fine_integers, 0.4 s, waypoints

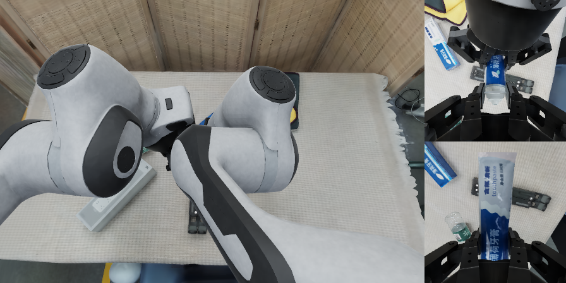R 454 -3 263, 3 31 -95, -98 -17 -9, 32. L 445 45 326, 6 -30 -95, -98 -20 0, 29. Camera 235 -25 864, 39 1 -92, 0 -100 -1
45420,-301,26289,-22095,18288,2546,3187,44476,4461,32615,22670,-18441,3523,2913

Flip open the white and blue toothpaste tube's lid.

45526,-684,26011,-22103,18357,2557,0,44380,4797,32886,22674,-18440,3575,5521
